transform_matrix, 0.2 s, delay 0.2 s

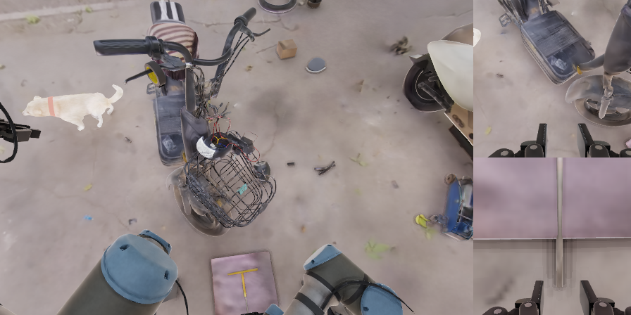R -170 -50 82, 0 0 -100, 16 -99 0, 37. L 394 560 942, 42 -17 -89, -37 -93 0, 32. Camera 77 21 1467, 43 1 -90, 2 -100 0
right matrix: 0.988 0.156 -0.001 -0.170 0.156 -0.988 -0.004 -0.050 -0.001 0.004 -1.000 0.082; gripper: 0.037
left matrix: 0.828 -0.370 0.421 0.394 -0.330 -0.929 -0.168 0.560 0.453 0.000 -0.892 0.942; gripper: 0.032

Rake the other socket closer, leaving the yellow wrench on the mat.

right matrix: 0.988 0.157 -0.002 -0.169 0.157 -0.988 -0.004 -0.049 -0.003 0.003 -1.000 0.101
left matrix: 0.828 -0.371 0.420 0.394 -0.331 -0.929 -0.168 0.560 0.453 0.000 -0.892 0.942; gripper: 0.031
